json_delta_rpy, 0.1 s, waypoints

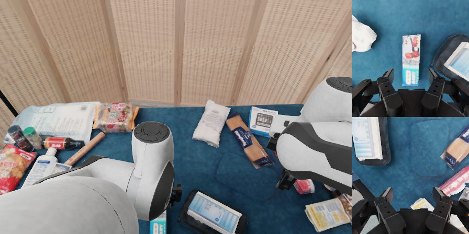R 329 -271 202, 0 -1 -100, 88 -48 1, 76. L 267 91 119, -2 1 -100, 8 -100 -2, 66. Camera -4 36 784, 68 1 -73, 3 -100 1

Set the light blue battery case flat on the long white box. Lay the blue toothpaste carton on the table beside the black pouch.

{"right": {"position": {"x": -0.1, "y": 1.8, "z": 0.0}, "rotation": {"roll": 0.3, "pitch": 0.0, "yaw": 0.1}}, "left": {"position": {"x": -6.1, "y": 2.4, "z": 31.3}, "rotation": {"roll": -0.8, "pitch": -1.0, "yaw": -0.6}}}
